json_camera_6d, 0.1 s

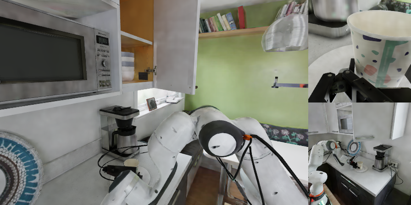R -127 407 855, 9 5 99, 100 3 -10, 71. Camera 613, 1 -98 -20
{"arm": {"position": [-0.127, 0.407, 0.855], "rotation": [0.033, -0.998, 0.045, 0.995, 0.029, -0.096], "gripper": 0.071}}

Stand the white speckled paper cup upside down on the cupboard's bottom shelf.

{"arm": {"position": [-0.126, 0.390, 0.852], "rotation": [0.032, -0.998, 0.045, 0.995, 0.027, -0.099], "gripper": 0.071}}
